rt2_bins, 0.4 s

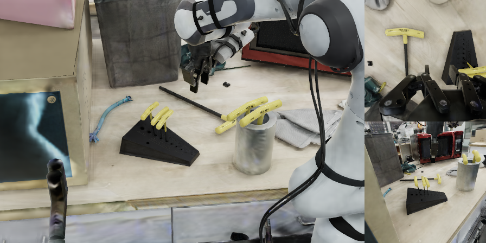R 495 220 175, 9 4 -100, -71 71 -4, 43. Camera -706 421 996, 78 -10 -61, -13 -99 0

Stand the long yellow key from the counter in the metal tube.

0 153 86 82 128 128 121 127
